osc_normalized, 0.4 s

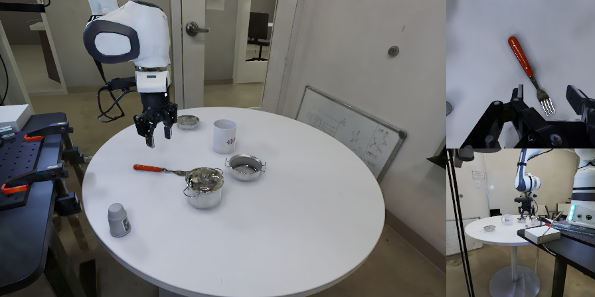R 434 29 100, 0 -1 -100, 85 53 -1, 62. Camera 333 -599 458, 37 77 -52, 91 -41 6

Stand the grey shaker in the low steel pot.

[-0.193, -0.300, 0.031, 0.006, 0.001, 0.041, -0.41]
